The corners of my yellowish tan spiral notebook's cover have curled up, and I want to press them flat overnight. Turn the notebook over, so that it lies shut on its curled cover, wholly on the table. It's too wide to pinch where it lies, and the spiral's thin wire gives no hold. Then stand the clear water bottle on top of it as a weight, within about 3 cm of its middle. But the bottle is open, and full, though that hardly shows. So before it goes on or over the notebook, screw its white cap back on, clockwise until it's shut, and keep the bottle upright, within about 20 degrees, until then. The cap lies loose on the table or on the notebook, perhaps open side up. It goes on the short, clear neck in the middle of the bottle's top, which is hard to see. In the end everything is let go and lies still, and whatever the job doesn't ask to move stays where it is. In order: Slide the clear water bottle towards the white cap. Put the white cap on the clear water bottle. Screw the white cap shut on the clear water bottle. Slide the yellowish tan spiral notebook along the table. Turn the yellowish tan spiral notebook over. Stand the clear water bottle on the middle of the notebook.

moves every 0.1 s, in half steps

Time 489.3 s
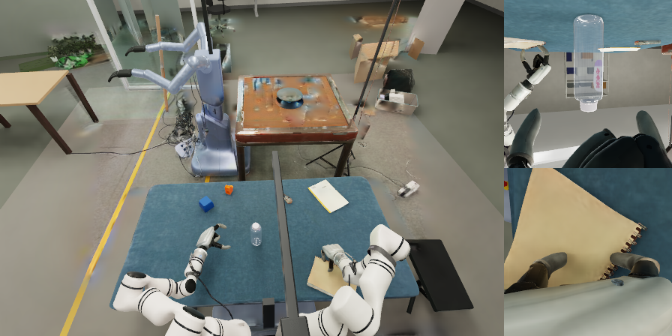C548 R585801367487593467490532594051e608684339 L463773391593525526473500596092e401703316

R500502496
R500502496
hold
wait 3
R493500482498502498500
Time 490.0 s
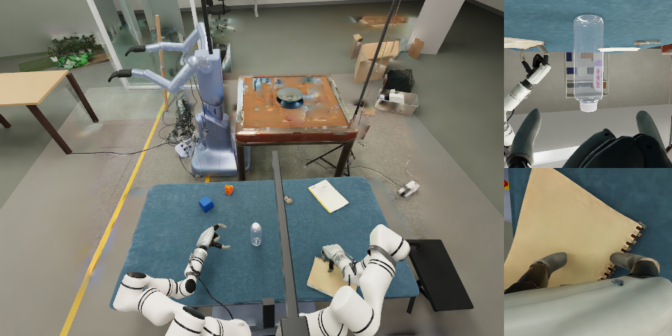C548 R585802366488593466490533594052e608684339 L463773391593525526473500596092e401703316

R484500465
R477500456
R479498456
R481500457
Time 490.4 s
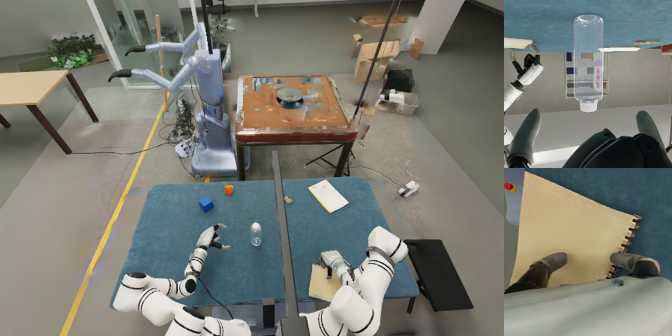C548 R582801357488593466491533594052e608687339 L463773391593525526473500596092e401703316

R479500456
R491480483
R503462508
R515456509514506501500
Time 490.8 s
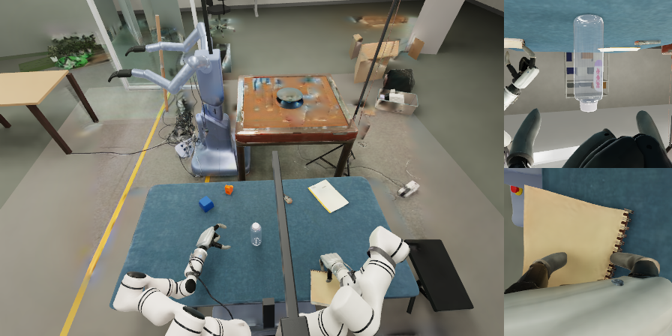C548 R580798354488593465491534594052e608686339 L463773391593525526473500596092e401703316

R517462489522508499500
R519470463528512500500
R515470457534512500500
R516474447536514500500
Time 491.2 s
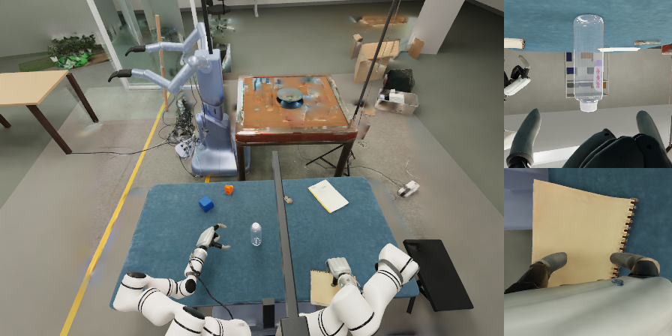C548 R584790348487598488497511599052e616700326 L463773391593525526473500596092e401703316

R515476449536514502500
R517486453536514498507
R517492455536514494507
R513502457536514494511e493570369
